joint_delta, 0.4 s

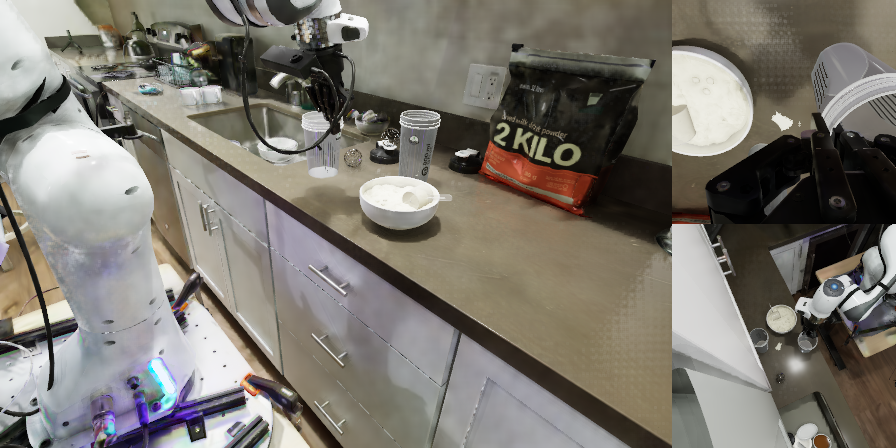R joints 4 -19 10 -142 3 137 14, 476 115 181, 21 3 -98, 2 100 3, 5. Camera -22 -479 411, 55 65 -52, 76 -65 0

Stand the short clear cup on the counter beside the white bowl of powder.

R496485482517501466477495
